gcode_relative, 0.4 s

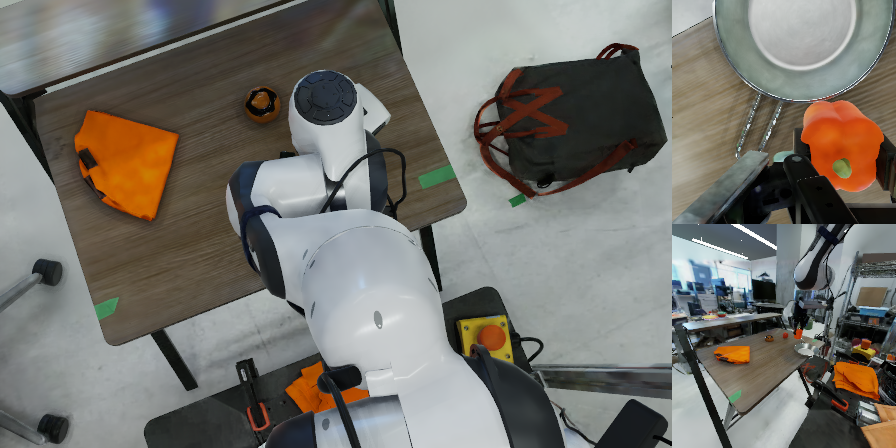R 576 -75 98, 2 -1 -100, 38 92 0, 40. Camera 277 20 1198, 20 -7 -98, -34 -94 0

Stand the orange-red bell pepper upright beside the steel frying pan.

G91 G1 X32.6 Y-3.3 Z-17.4 A0.0 B0.0 C0.0 S0.3
